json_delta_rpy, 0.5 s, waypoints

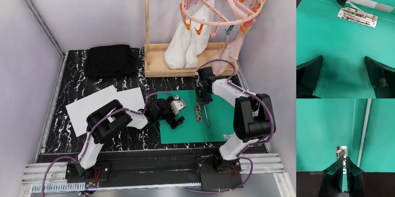R 314 -268 45, 26 -1 -97, 2 -100 1, 6. L 267 -149 21, 30 -85 -43, -94 -33 0, 91. Camera -104 20 899, 48 -1 -88, -4 -100 -1

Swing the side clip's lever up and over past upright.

{"right": {"position": {"x": 0.1, "y": 1.3, "z": 2.0}, "rotation": {"roll": 0.5, "pitch": 0.2, "yaw": 0.7}, "grip": 0.00}, "left": {"position": {"x": 2.3, "y": 11.1, "z": -13.4}, "rotation": {"roll": 2.9, "pitch": 1.4, "yaw": 3.0}, "grip": 1.00}}
